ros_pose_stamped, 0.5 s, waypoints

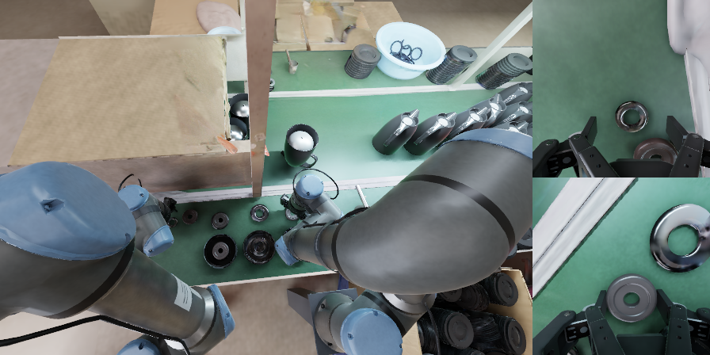R 373 -181 10, -1 0 -100, -71 -71 0, 62. L 381 310 18, 0 0 -100, 97 -26 0, 83. Camera 162 -2 896, 40 -9 -91, -10 -99 5
right_pose: {position: {x: 0.3728, y: -0.1811, z: 0.0097}, orientation: {x: -0.923, y: 0.384, z: 0.003, w: 0.001}}
right_gripper: {position: 0.0617}
left_pose: {position: {x: 0.3806, y: 0.3104, z: 0.0176}, orientation: {x: -0.794, y: -0.608, z: -0.002, w: 0.002}}
left_gripper: {position: 0.0832}

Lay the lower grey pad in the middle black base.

right_pose: {position: {x: 0.3735, y: -0.1811, z: 0.0361}, orientation: {x: -0.924, y: 0.383, z: 0.001, w: 0.003}}
right_gripper: {position: 0.0214}
left_pose: {position: {x: 0.3804, y: 0.3105, z: 0.0415}, orientation: {x: -0.794, y: -0.608, z: 0.000, w: 0.002}}
left_gripper: {position: 0.0838}
